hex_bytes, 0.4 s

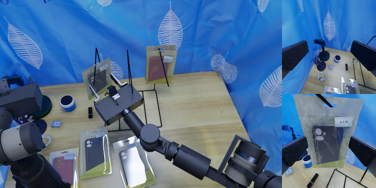R -150 644 516, -60 -5 80, 80 -1 60, 85. L -377 503 391, -32 42 85, 94 -1 35, 86. Camera 867, 0 81 58, 100 0 0

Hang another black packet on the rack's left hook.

8027F17E08068027FE013800800800800800800000
